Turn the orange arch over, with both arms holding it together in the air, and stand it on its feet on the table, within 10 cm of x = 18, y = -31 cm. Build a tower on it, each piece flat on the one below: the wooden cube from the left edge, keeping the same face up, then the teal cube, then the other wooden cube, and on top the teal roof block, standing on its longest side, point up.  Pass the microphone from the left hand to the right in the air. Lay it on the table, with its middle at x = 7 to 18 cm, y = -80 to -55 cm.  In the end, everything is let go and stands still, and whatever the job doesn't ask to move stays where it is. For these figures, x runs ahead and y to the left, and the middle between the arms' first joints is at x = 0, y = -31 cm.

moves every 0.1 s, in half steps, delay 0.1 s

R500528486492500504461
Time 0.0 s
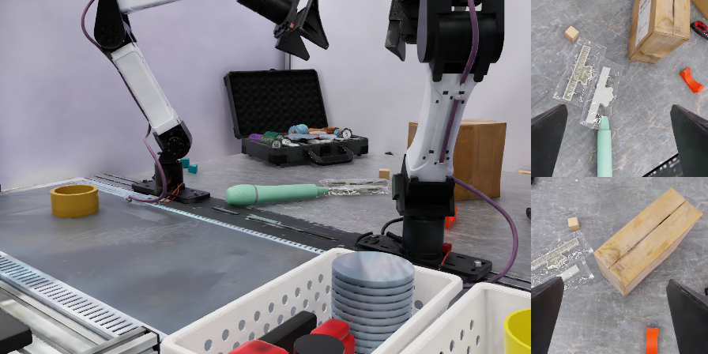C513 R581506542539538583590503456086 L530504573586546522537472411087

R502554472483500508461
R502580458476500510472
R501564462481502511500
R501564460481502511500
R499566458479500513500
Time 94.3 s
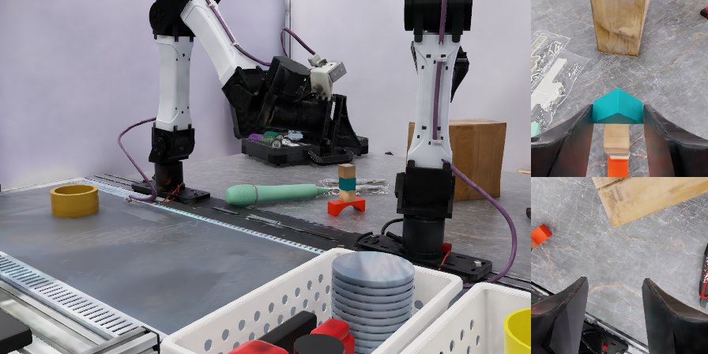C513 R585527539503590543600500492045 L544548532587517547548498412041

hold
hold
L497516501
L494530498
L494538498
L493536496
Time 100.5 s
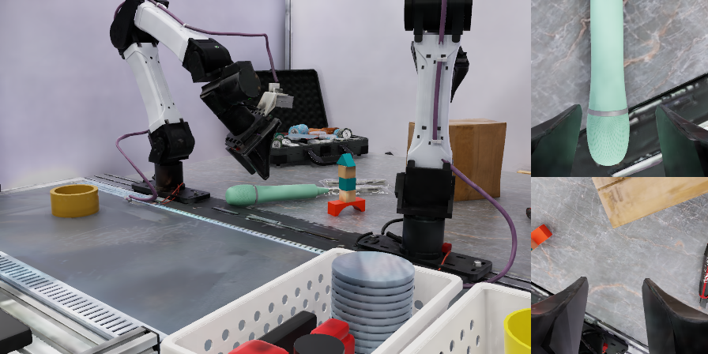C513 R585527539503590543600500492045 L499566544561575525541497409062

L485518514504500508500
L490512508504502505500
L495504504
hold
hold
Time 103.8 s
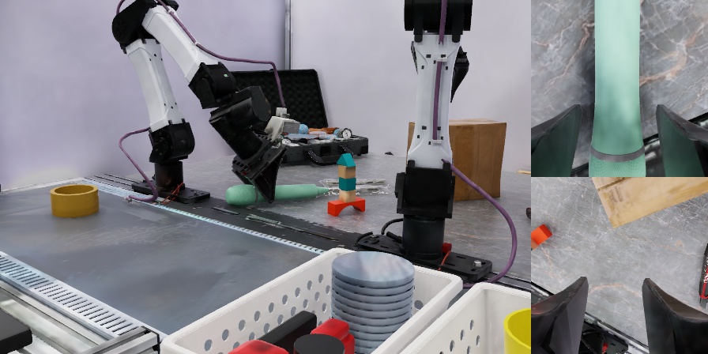C513 R585527539503590543600500492055 L502579548559576526541500409052

R495498554503514524527 L497498501500500500460
R492496565504516529500 L499498502500500500463
R488492564506518533500 L499498502500500500463
R486488563508518534500 L497496501500500500463
R485486558506516533500 L497466501
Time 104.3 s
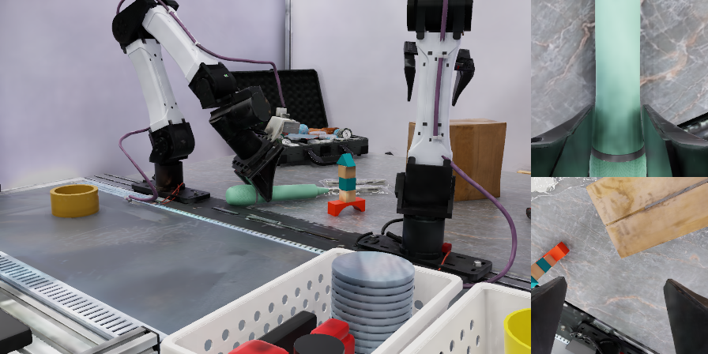C513 R584528549495590543598513484082 L502579548559576526541500409039

R487486552506514531500 L497436501
R488488547505514528500 L501408498
R487490530504510522500 L513414492
R488490533503512524500 L535426505489496488490
R489488541505512525500 L552446523482490483490
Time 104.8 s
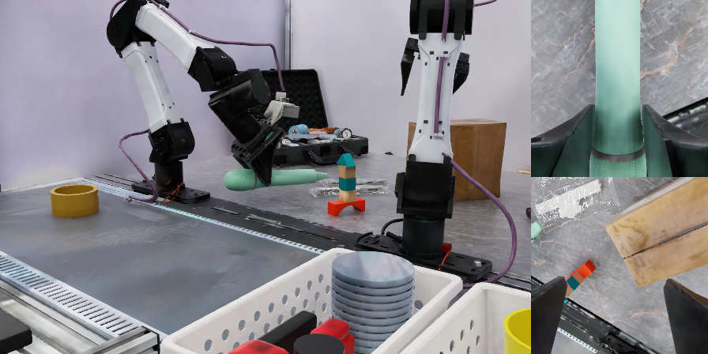C513 R583528556487588546594525477082 L501570548559577526541500409039

R493488543505512525500 L557452526479490481490
R491492545504512527500 L575442517474490470490
R490492547504512529500 L588436509470494465490
R491488542505512525500 L586438505472496467490
R490488544505512528500 L593430509470494463490
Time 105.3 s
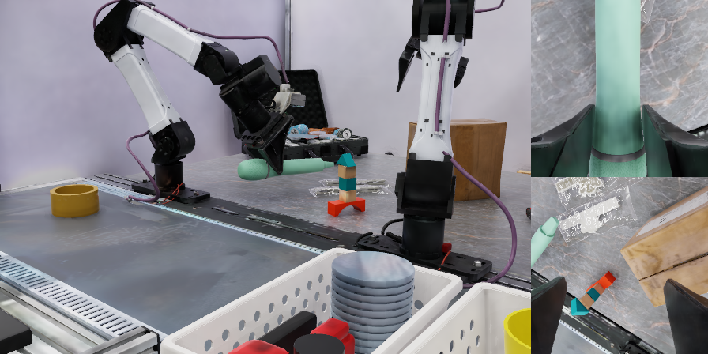C513 R582528564480585548589537471082 L509566557560576526553487416039

R490488547505512528500 L601422508468496459490
R491486545506512526500 L596422504470496458490
R491488549506512526500 L606414507470494455490
R490486551507512529500 L612408506469496453490
R492484548509512526500 L605412508471494457490
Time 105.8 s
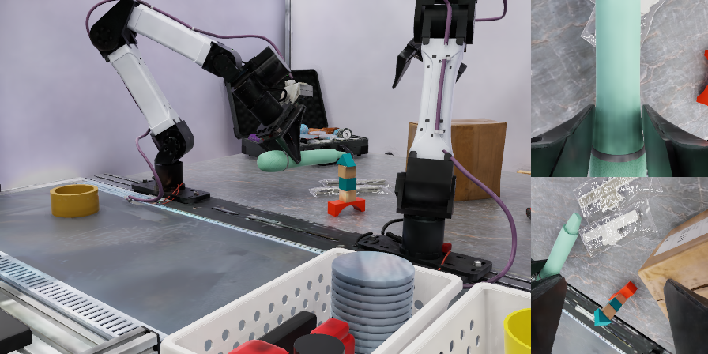C513 R580528571474582550581547466082 L519562562566572519557468424039

R494484552508512527500 L611404515469492453490
R493486553507512529500 L614400514469492450490
R495484550508510524500 L606404514470492451490
R492488550508512527500 L610398516470490448490
R492486550507512529500 L613392518468490447490
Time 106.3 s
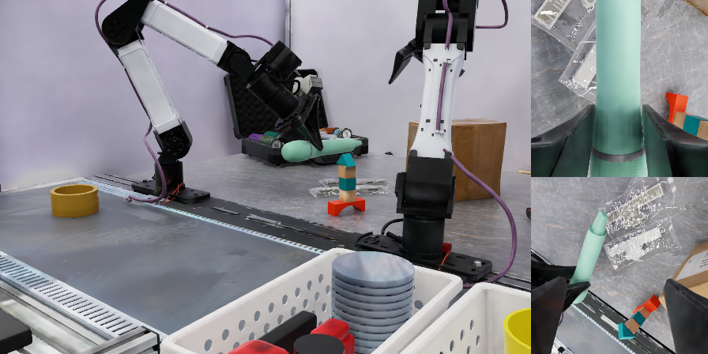C513 R579528579468578554573557461082 L531557568574566516558451435039

R494480549509510526500 L607394517471490449490
R495482554509512526500 L611388525470488448490
R493486553508512527500 L611384525469488445490
R492484548508510527500 L602390523473490450490
R494482537508506520500 L606386526473488448490
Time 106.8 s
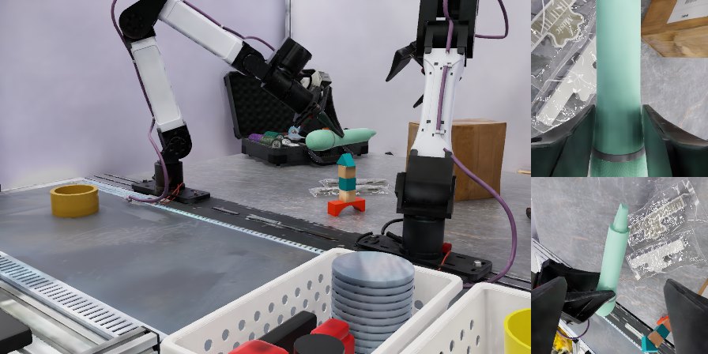C513 R579528587464573558562566457082 L544552574581557515556434451039

R496482524507502514500 L607382527471488447490
R497482515506500509500 L590390520478492451490
R498482511507500507500 L578394517483494454490
R499488509506500506500 L572394515484494456490
R497490508506498506500 L579392519483492454490
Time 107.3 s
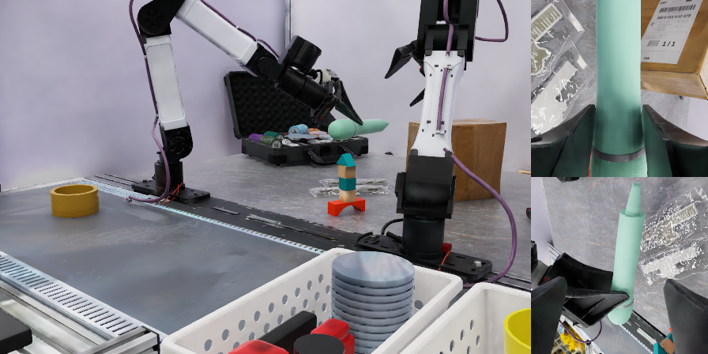C513 R578527589462570560559568457082 L553547577586550514551422464039

R498492506504498505500 L581394523481492456490
R499494504 L574396523483492457490
R502498504 L562402515488496461490
L553404511491498463490
R498506506 L544410506496500466490
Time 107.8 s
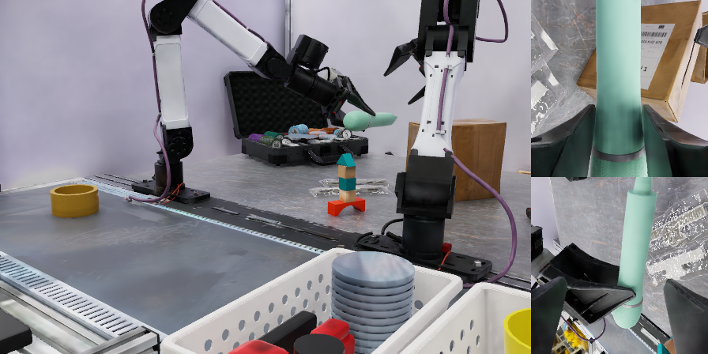C513 R578526589460569561557571458082 L561543581589544516547415474039

R494512513 L538414504499500470490
R488522521 L534418504500502471490
R482532527 L534420504500502471490
R480536525 L534422504502502472490
R478534521 L532422502502502472490
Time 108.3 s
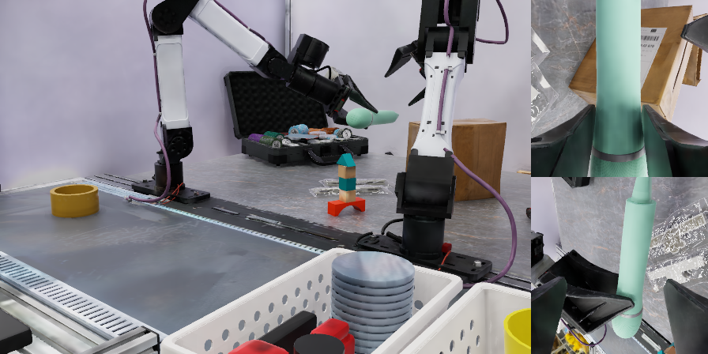C513 R578528593460567563556572459082 L562542581589542516545414476039

R474534516 L529428503501502474490
R478534514 L521446502501502481490
R479534513494500498500 L510472500501502488490
R482536512494500498500 L503490499
R481538511494500498500
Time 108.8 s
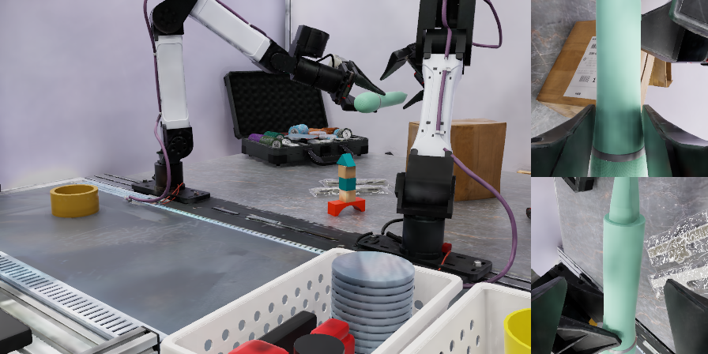C513 R576530596459566563556573460082 L566532581594531515534409475039

R482536509492500497500 L497506501
R484532506493500496500 L497508501
R486526503493500496500 L497508501
R490522500493500496500 L497508501
R490520500495500497500 L497508501
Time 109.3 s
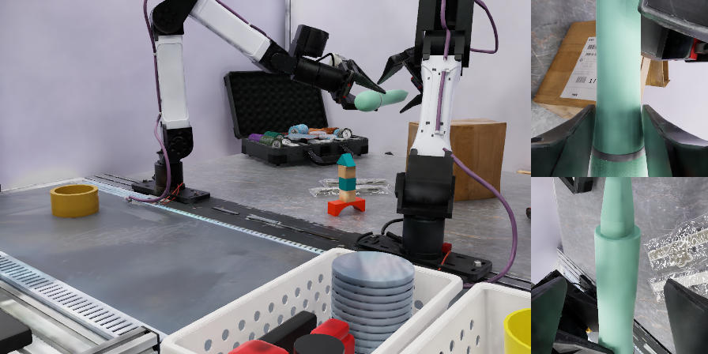C513 R575532597459566563556573460082 L566532581594530515533409475039

R491520499495500497500 L497508501
R491518499495500497500 L497508501
R492514497 L497508501
R497504498 L498508499
L498508499
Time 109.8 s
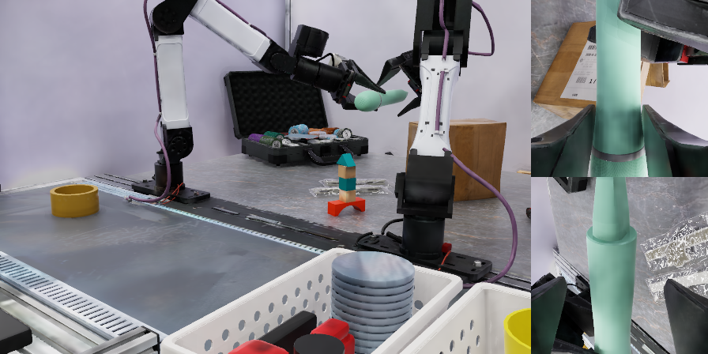C513 R573534597460568561557571458082 L566532582594530515533409475039

L498508499
R501496498 L498508499
R501496498 L498506499
R501496498 L498506499
R500494500 L498506499
R500494500 L498506499
R502494501 L498506499
R500494500 L498506499
R500494500 L498506499
R500494500 L498506499
R500494500 L498506499
R500494500 L498504499
R500494500 L498504499
R500494500 L498504499
R500494500
R500494500
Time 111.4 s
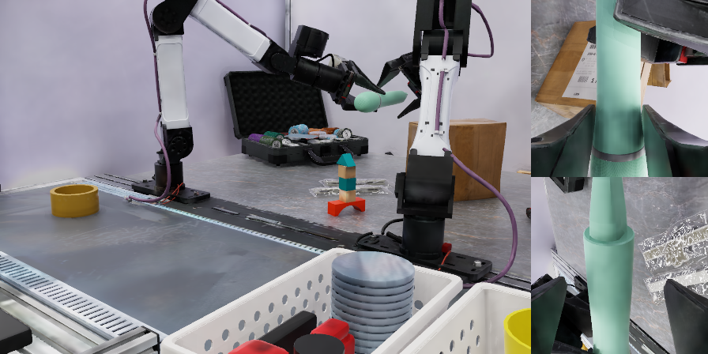C513 R574535597460569561557570457082 L566532582594531515534409475039

R500494500
R500494500
R500494500
R500496500500500500460
R500494500501500498460
R500494500501500498460
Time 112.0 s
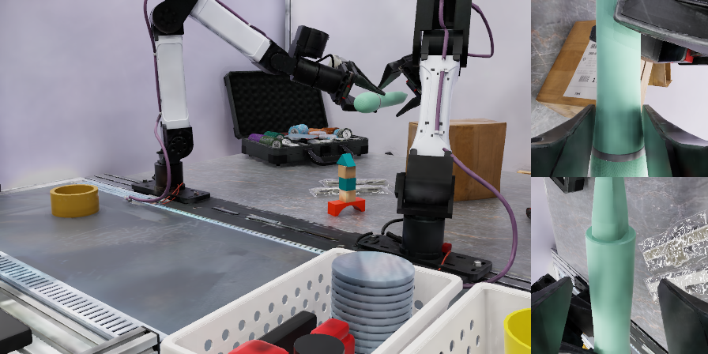C513 R574535597460569561557570457044 L566533582594531515534409475039

R500496500501500498460
R500496500500500500461
R503498499501500498469
R503496499501500498469
R503498499501500498469
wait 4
R500498500 L500498500500500500523
R500496500 L500498500500500500523
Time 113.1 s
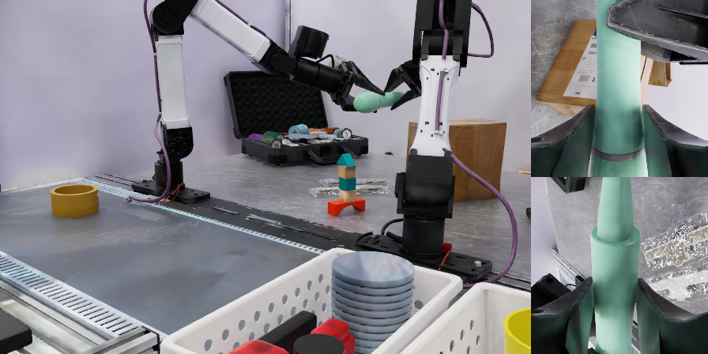C513 R573535597460569561556571457033 L566533581594531514534409475039

R500496500 L500498500500500500522
R500494500 L500496500
R498494499 L500496500
R498494499 L500496500
R503488488 L472488495
